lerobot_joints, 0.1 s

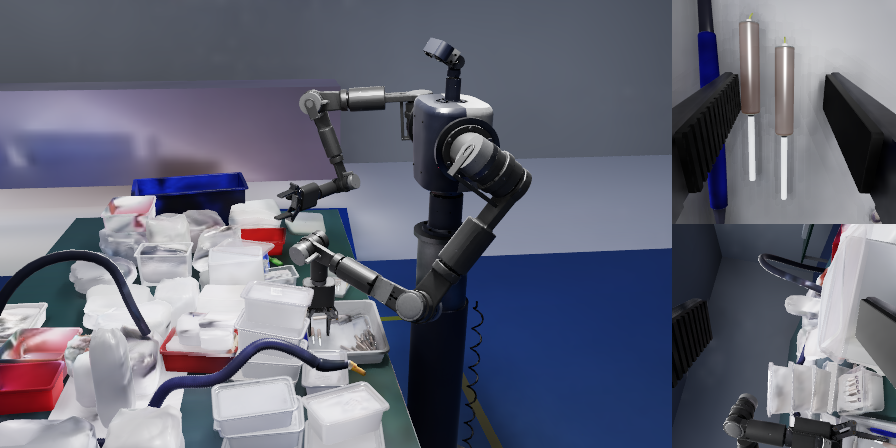R joints -5 78 -84 -107 -60 96 -121, 504 -247 286, 68 74 1, 14 -12 -98, 74. L joints 54 88 -47 -78 143 -94 -133, 399 120 18, -1 -26 -97, -100 2 0, 46. Camera 523 1775 962, -10 -93 -34, -99 11 0
{"right_j1.pos": -4.6, "right_j2.pos": 78.1, "right_j3.pos": -83.6, "right_j4.pos": -106.6, "right_j5.pos": -59.9, "right_j6.pos": 96.5, "right_j7.pos": -121.4, "right_grip.pos": 99, "left_j1.pos": 53.6, "left_j2.pos": 87.7, "left_j3.pos": -46.9, "left_j4.pos": -78.2, "left_j5.pos": 142.6, "left_j6.pos": -93.7, "left_j7.pos": -133.3, "left_grip.pos": 62}

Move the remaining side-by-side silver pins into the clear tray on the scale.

{"right_j1.pos": -4.2, "right_j2.pos": 78.0, "right_j3.pos": -83.8, "right_j4.pos": -106.3, "right_j5.pos": -60.0, "right_j6.pos": 96.2, "right_j7.pos": -120.7, "right_grip.pos": 100, "left_j1.pos": 53.7, "left_j2.pos": 87.9, "left_j3.pos": -46.7, "left_j4.pos": -78.4, "left_j5.pos": 142.9, "left_j6.pos": -93.5, "left_j7.pos": -133.9, "left_grip.pos": 64}
